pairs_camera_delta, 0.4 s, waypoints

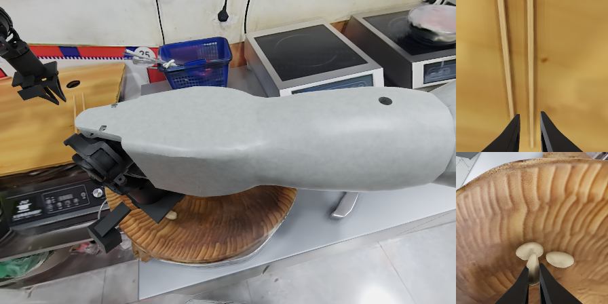R -122 108 411, 4 56 83, -80 -48 36, 9. L -501 -156 615, 6 58 81, -90 38 -21, 18. Camera 555, -6 -58 -81

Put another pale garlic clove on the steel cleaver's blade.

R: position x=+146 y=-59 z=+29 rotation rx=-1.2 ry=-3.5 rz=-6.2 grip=-8 | L: position x=+0 y=+0 z=+0 grip=+1
